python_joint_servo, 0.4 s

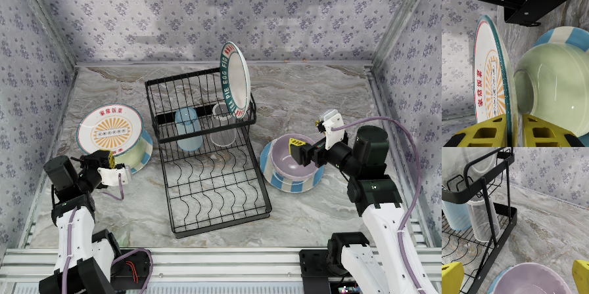R joints 2 41 34 -14 -31 -11, 270 -207 245, 78 55 -32, 58 -82 0, 82. L joints 25 45 14 1 37 99, 273 328 127, 88 -23 -42, -44 -7 -89, 6. Camera -186 3 947, 51 1 -86, 0 -100 -1
right.servo_j([0.037, 0.711, 0.588, -0.245, -0.545, -0.193])
right.gripper.move(0.082)
left.servo_j([0.431, 0.794, 0.240, 0.023, 0.647, 1.736])
left.gripper.move(0.006)

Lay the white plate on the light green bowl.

right.servo_j([0.040, 0.714, 0.585, -0.248, -0.539, -0.186])
left.servo_j([0.433, 0.873, 0.135, 0.218, 0.647, 1.740])
left.gripper.move(0.000)
